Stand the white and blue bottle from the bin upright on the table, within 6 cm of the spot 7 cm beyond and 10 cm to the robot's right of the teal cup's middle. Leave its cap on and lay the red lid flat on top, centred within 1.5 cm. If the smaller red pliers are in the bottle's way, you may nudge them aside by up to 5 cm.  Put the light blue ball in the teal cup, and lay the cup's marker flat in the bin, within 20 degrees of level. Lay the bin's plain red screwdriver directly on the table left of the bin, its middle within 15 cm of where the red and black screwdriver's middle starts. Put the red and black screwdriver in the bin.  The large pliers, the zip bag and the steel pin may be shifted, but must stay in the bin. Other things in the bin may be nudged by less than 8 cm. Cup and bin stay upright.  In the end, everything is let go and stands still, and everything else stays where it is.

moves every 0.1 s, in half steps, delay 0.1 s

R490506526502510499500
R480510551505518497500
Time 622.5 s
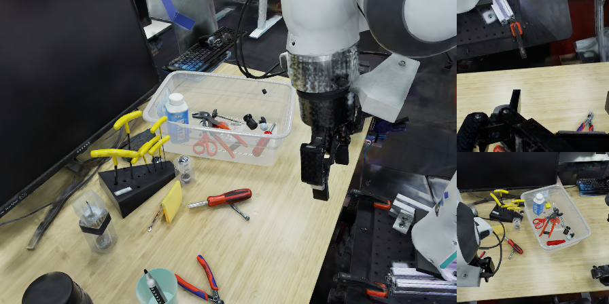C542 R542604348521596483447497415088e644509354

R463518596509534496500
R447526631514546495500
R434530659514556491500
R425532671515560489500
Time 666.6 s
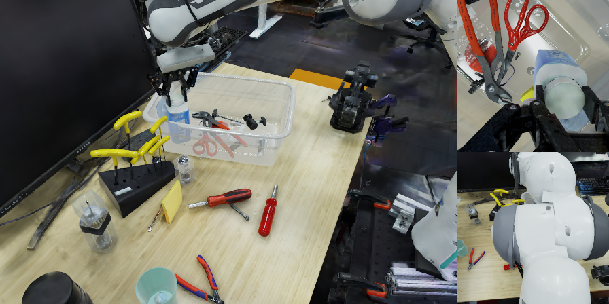C542 R465640461500600501412501453044e564542401

R498496500
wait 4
R500474498
R500448498
R503406497
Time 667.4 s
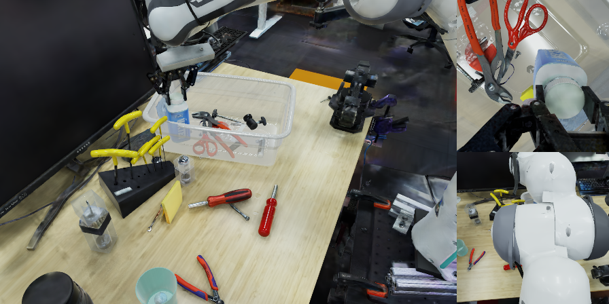C542 R464638461500600501412500453043e565540400

R505372497
R507342496
R510326494
R518326477
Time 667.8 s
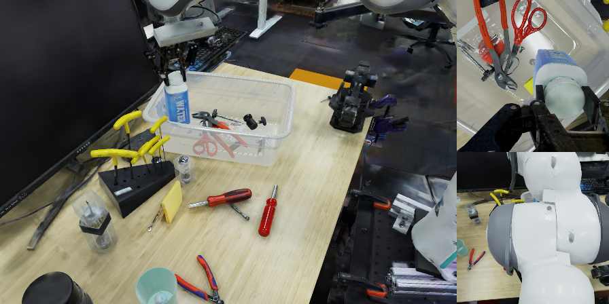C542 R466617461501600501412501453043e568535398

R521334462
R534384416
R544430375
R551476337
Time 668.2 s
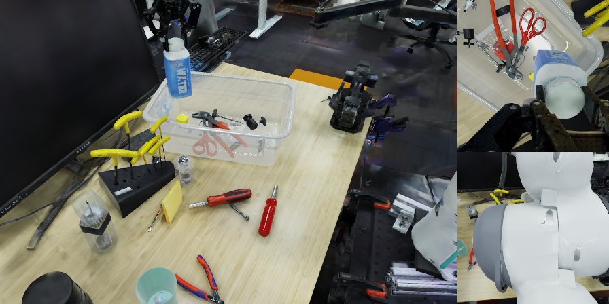C542 R470595453500600503412501453043e575526391

R558504314494500501490
R545516307
R535520309
R513522312
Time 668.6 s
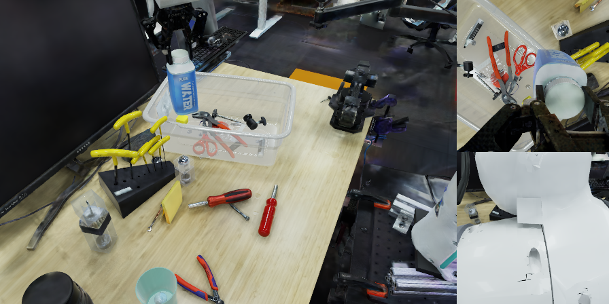C542 R475595426503600501412503453043e584516380

R492524317499500506490
R470526322497500505490
R452526328497500505490
R440526334497502505490
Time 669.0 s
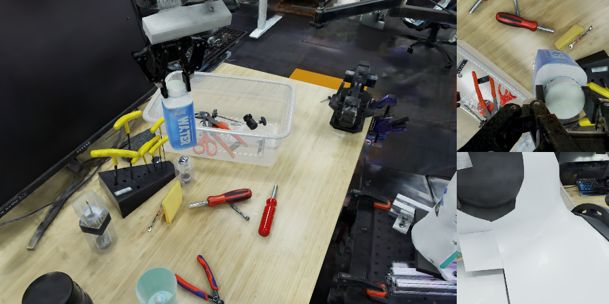C542 R474598397503600501412503452043e589513372

R431528338499502506490
R425548347
R421568354
R428608387
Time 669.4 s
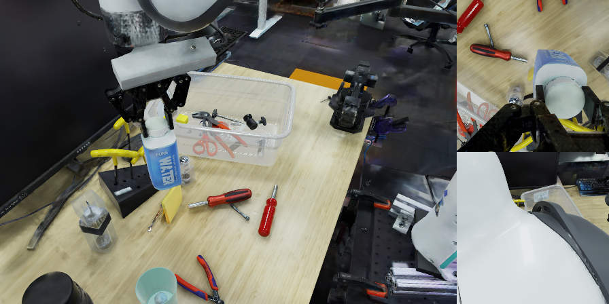C542 R468602372501600501412502453043e585514368

R434640415
R447654455
R459658482
R470632497
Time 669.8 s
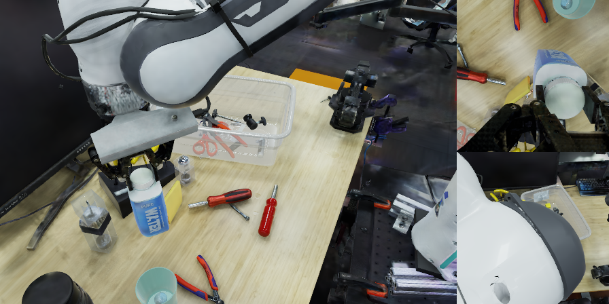C542 R462623361502600501412502453043e577519367

R475604500
R479560501
R480528499
R482508500
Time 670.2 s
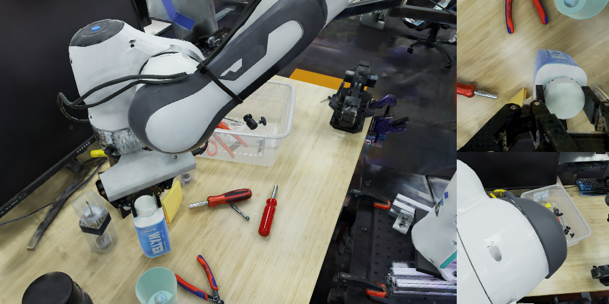C542 R462636361502600501412502453043e571523369

R482502500
R484502500
R484502500
R485502501
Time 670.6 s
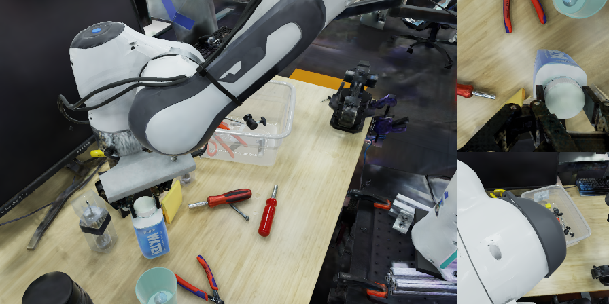C542 R461635361501600501412501453043e571523369

R489504502
R492504500
R494504501
R494504499
